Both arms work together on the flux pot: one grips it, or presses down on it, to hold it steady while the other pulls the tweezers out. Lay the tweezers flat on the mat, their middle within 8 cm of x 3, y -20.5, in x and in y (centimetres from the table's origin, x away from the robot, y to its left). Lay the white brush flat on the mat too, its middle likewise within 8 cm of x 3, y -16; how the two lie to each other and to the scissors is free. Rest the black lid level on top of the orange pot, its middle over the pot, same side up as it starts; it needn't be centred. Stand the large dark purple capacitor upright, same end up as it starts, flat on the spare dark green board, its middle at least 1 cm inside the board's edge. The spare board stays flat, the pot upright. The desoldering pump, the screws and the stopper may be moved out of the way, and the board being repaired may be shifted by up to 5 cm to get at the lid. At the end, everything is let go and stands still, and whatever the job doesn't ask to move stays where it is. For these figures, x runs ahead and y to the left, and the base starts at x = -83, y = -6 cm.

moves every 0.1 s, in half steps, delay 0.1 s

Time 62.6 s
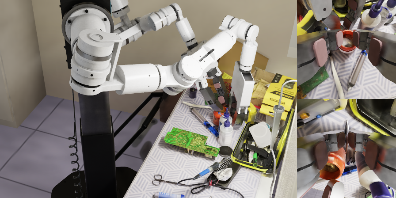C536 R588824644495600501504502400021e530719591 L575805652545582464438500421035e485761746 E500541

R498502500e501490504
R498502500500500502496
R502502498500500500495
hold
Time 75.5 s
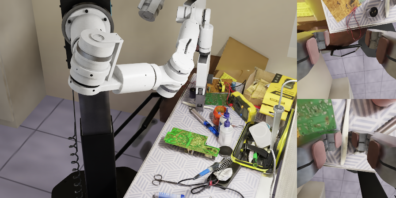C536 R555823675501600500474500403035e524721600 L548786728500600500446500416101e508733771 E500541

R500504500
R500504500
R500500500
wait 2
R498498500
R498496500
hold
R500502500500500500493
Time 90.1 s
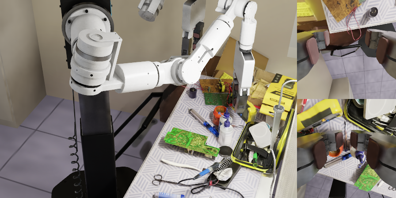C536 R589798640501600502501502400029e529721592 L548786728500600500446500416101e508733771 E500541

hold
hold
hold
hold
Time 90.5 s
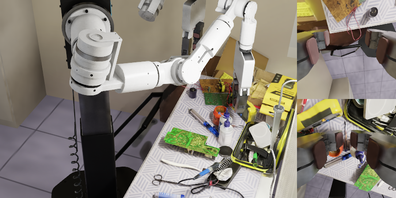C536 R589798640501600502501502400029e529721592 L548786728500600500446500416101e508733771 E500541

hold
hold
R500510502500498502500
R499522504
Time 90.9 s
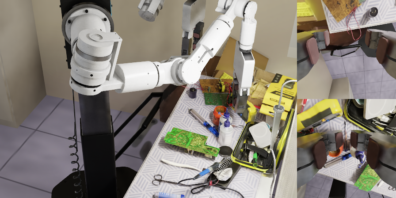C536 R589799640501600502501502400029e529721592 L548786728500600500446500416101e508733771 E500541

R498532504500500502500
R498540504499500504500
R498546502e506498489
R498544500498500502500e506500485
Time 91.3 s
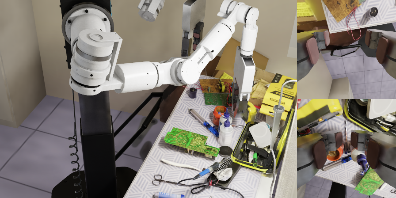C536 R588806642499600502501502400030e528722592 L548786728500600500446500416101e508733771 E500541

R503544490498502502500
R502540496
R498538498500500502500
R496534499
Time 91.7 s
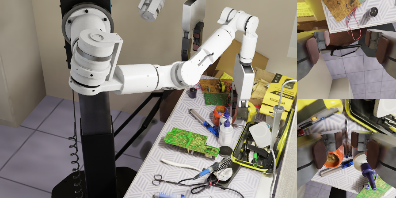C536 R588814642498600502501502400031e528723591 L548786728500600500446500416101e508733771 E500541

R498530500
R498526500500500502500e505492495
R498514500e507488495
R505504493
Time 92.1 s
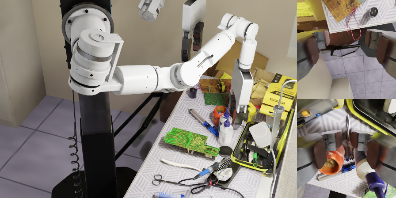C536 R587821642496600502502502400031e528724591 L548786728500600500446500416101e508733771 E500541

hold
hold
hold
hold
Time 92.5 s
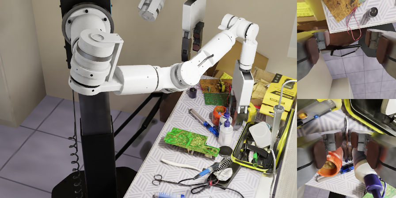C536 R588821642496600501501501400031e528723590 L548786728500600500446500416101e508733771 E500541

hold
hold
hold
hold
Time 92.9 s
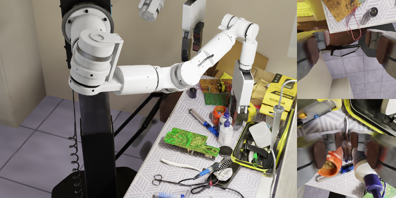C536 R588821642496600501501501400030e528723590 L548786728500600500446500416101e508733771 E500541

hold
hold
hold
hold
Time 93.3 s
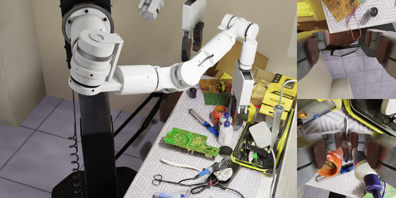C536 R588821642496600501501501400030e528723590 L548786728500600500446500416101e508733771 E500541

hold
hold
hold
hold
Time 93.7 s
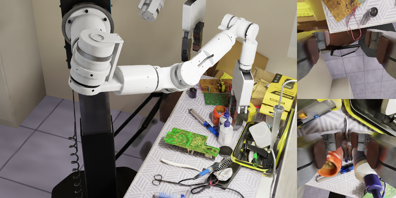C536 R588821642496600501501501400029e528723590 L548786728500600500446500416101e508733771 E500541

hold
hold
hold
hold
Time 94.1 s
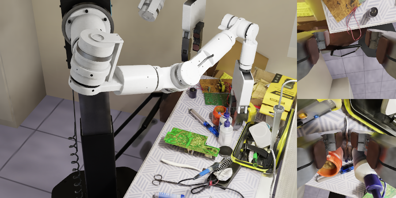C536 R588821642496600501501501400029e528723590 L548786728500600500446500416101e508733771 E500541

hold
hold
hold
hold
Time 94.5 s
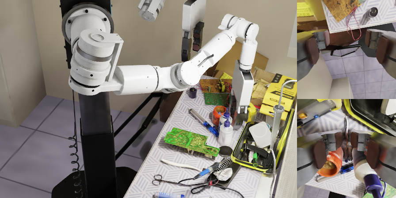C536 R588821642496600501501501400029e528723590 L548786728500600500446500416101e508733771 E500541

hold
hold
hold
hold
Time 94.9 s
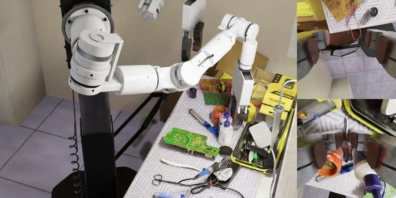C536 R588821642496600501501501400029e528723590 L548786728500600500446500416101e508733771 E500541

hold
hold
hold
hold
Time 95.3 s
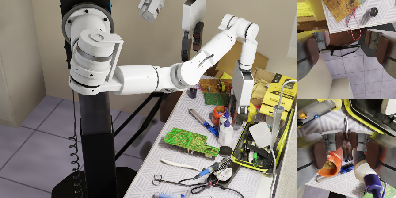C536 R588821642496600501501501400029e528723590 L548786728500600500446500416101e508733771 E500541

hold
hold
hold
hold
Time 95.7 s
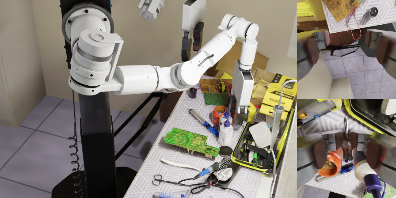C536 R588821642496600501501501400029e528723590 L548786728500600500446500416101e508733771 E500541

hold
hold
hold
hold
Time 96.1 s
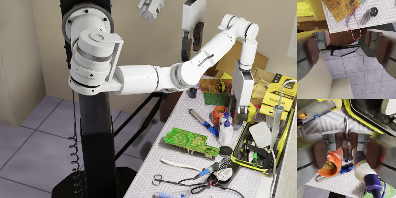C536 R588821642496600501501501400029e528723590 L548786728500600500446500416101e508733771 E500541

hold
hold
hold
hold
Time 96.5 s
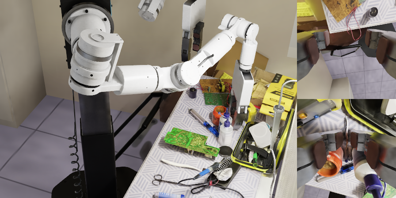C536 R588821642496600501501501400030e528723590 L548786728500600500446500416101e508733771 E500541

hold
hold
hold
hold
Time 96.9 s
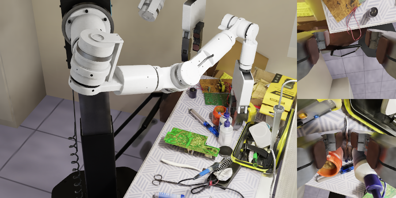C536 R588821642496600501501501400030e528723590 L548786728500600500446500416101e508733771 E500541

hold
hold
hold
hold
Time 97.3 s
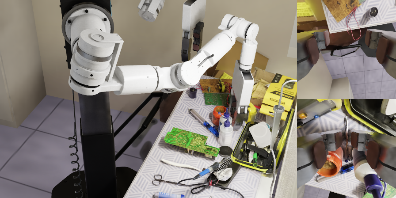C536 R588821642496600501501501400031e528723590 L548786728500600500446500416101e508733771 E500541

R500502500
R500506500
R500506500
hold
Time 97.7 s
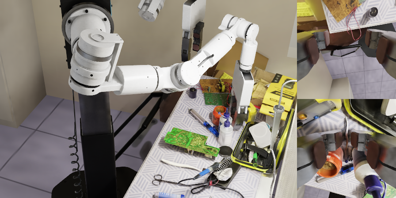C536 R588821642496600501501502400031e528723590 L548786728500600500446500416101e508733771 E500541

R500504500
R500506498
R500504500e507492489
R500502500e509490489
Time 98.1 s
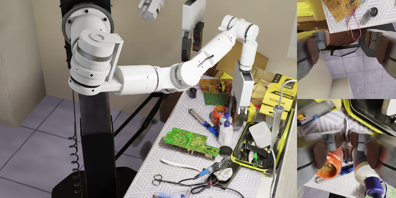C536 R588822642496600501501502400031e528724590 L548786728500600500446500416101e508733771 E500541

R503506492
R502504498
R500504500500500500494
R500504500500500500492
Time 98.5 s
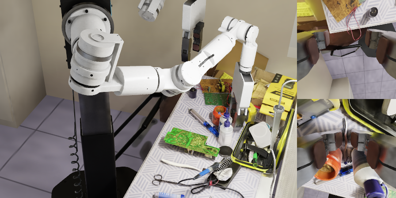C536 R588823641496600501501501400027e529723589 L548786728500600500446500416101e508733771 E500541

hold
hold
R500502500500500500495
R500502500500500500494e507492493
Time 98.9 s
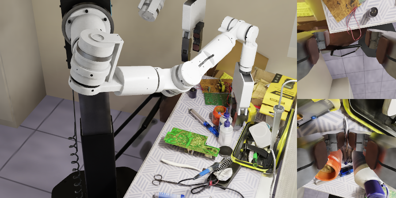C536 R588823641496600501501501400020e529723589 L548786728500600500446500416101e508733771 E500541

Re507492493
R503502494
hold
hold
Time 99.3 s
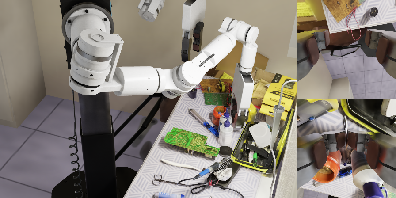C536 R588824641496600501501501400017e530722588 L548786728500600500446500416101e508733771 E500541

R500502500500500500495
R500502500500500500495
hold
hold
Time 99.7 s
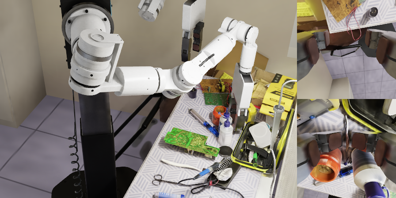C536 R588824641496600501501501400010e530722588 L548786728500600500446500416101e508733771 E500541

R500502500500500500493
R500502498500500502488e507492491
R500496498500500500495e507490491
R507496495
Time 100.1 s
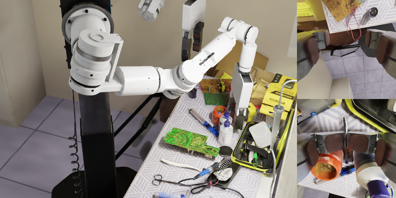C536 R587824642496600501501501400001e530721588 L548786728500600500446500416101e508733771 E500541

hold
hold
hold
hold
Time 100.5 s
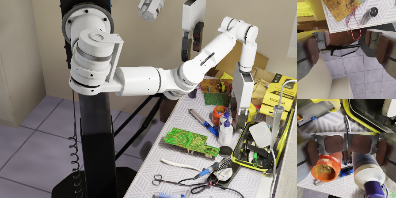C536 R589823641497600501501501400000e531721587 L548786728500600500446500416101e508733771 E500541

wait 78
R502490498500496498500
R504482497500492498500
R507482493500492498522
R509482491500492498522
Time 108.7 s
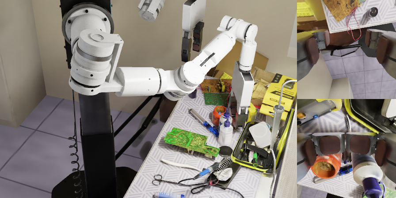C536 R588821641497600501505501400002e531721586 L548786728500600500446500416101e508733771 E500541

R507492495500496498523
R504498499500500500505
R500500500
R498502500500500500507
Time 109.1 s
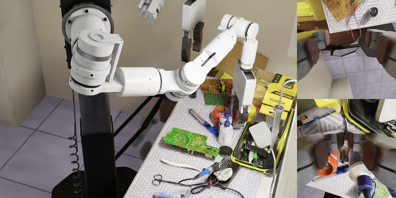C536 R590820640498600501507501400027e532721584 L547786728500600500446500416101e508733771 E500541

R500502500500500500505
hold
hold
hold
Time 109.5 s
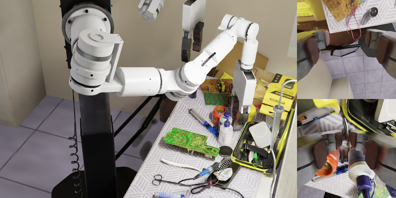C536 R590820640498600501507501400033e532721584 L547786728500600500446500416101e508733771 E500541

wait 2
R502504500
R502508498
R500512498
R500512500
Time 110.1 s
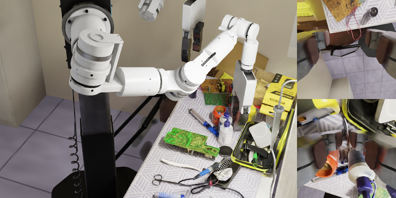C536 R590820640498600501507501400033e532721585 L547786728500600500446500416101e508733771 E500541

R500512500
R498510500
R498506500500500500495
R500504500500500500495
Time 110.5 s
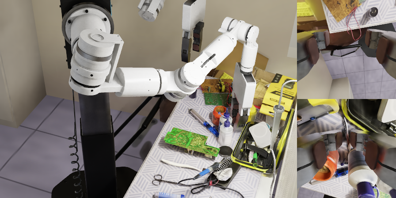C536 R590823640498600501507501400029e531722585 L547786728500600500446500416101e508733771 E500541

hold
R500502500
R500502500500500500492
R500502500500500500491
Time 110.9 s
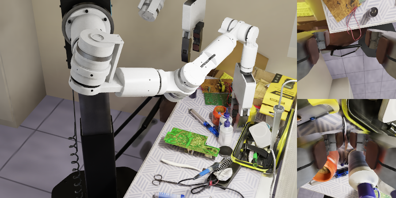C536 R590823640498600501507501400024e531722585 L547786728500600500446500416101e508733771 E500541

R500504500
hold
hold
hold
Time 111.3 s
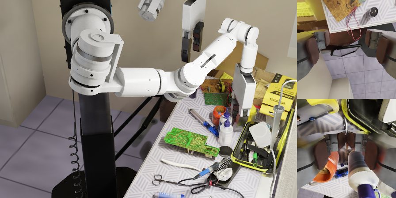C536 R590823640498600501507501400019e531722585 L547786728500600500446500416101e508733771 E500541

R500502500500500500495
R500502500500500500495
hold
hold
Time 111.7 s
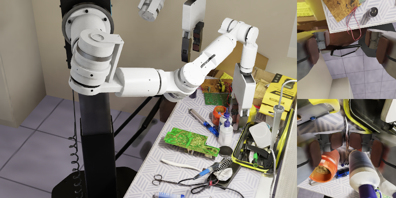C536 R590824640498600502507502400014e531722585 L547786728500600500446500416101e508733771 E500541

hold
hold
hold
hold
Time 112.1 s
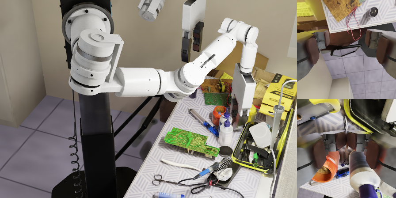C536 R590824640498600501507502400014e531722585 L547786728500600500446500416101e508733771 E500541

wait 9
R500498500
hold
R500496500
R498494500
R496494499
R498494500
R498492500
R498490500500502498500
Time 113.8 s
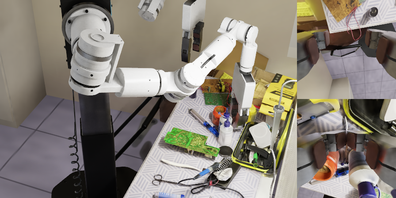C536 R589823640498600501508501400014e531723584 L547786728500600500446500416101e508733771 E500541

R498490500501504496500
R498492498501506494500
R500490498501510494500
R502492500501512494500
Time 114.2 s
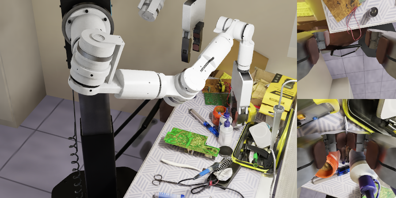C536 R589820640501600502503502400014e531725581 L547786728500600500446500416101e508733771 E500541

R504492501499512492500
R502496498499508494500
R502498498501506496500
R502498496501508496500
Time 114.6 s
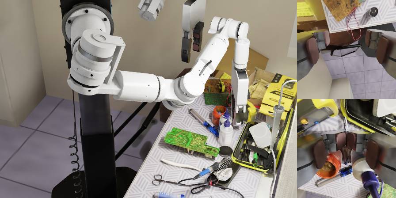C536 R590819640506600501496502400014e531728579 L547786728500600500446500416101e508733771 E500541

R502500498500506498500
R502500496500504498500
R504498497500504498500
R504500499500504500500
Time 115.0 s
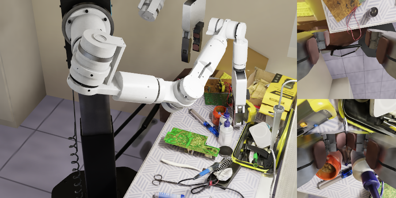C536 R590819639508600501492502400014e530729577 L547786728500600500446500416101e508733771 E500541

R502500498
R500500498500504500500
R502500498
R502500498
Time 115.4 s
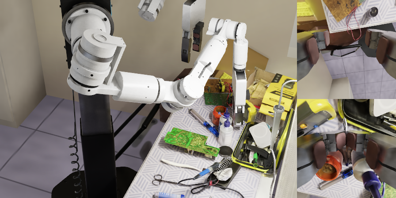C536 R590819640508600501490502401014e530730577 L547786728500600500446500416101e508733771 E500541

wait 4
R500502500
R498504500
R498504500
R500504500
R500506500
R500506498
R498506498
R498504500
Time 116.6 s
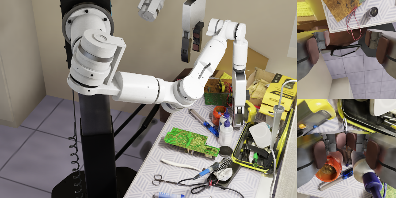C536 R590820639508600501489502401014e530730577 L547786728500600500446500416101e508733771 E500541

R500504500
R500504500500500500506
R500502500500500500506
hold
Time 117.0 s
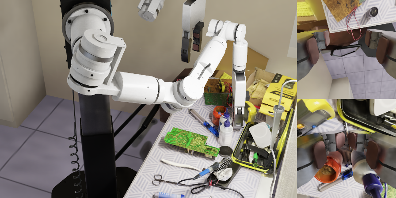C536 R590820639508600501489502401019e530730577 L547786728500600500446500416101e508733771 E500541

R498502500
R498502500500500500505
R500500500500500500506
hold
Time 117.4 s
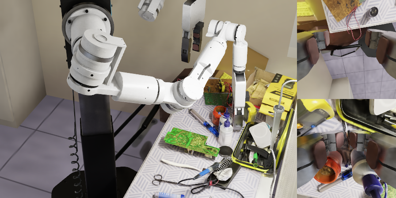C536 R590821639508600501489502401024e530731577 L547786728500600500446500416101e508733771 E500541

hold
hold
hold
hold
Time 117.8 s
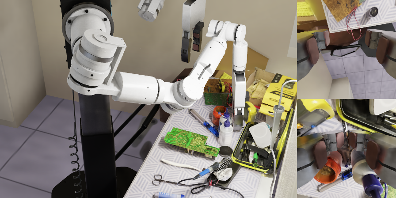C536 R590821639508600501489502401024e530731577 L547786728500600500446500416101e508733771 E500541

hold
hold
hold
hold
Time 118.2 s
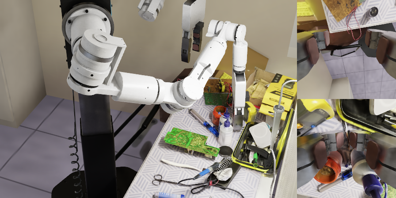C536 R590821639508600501489502401024e530731577 L547786728500600500446500416101e508733771 E500541

hold
hold
hold
hold
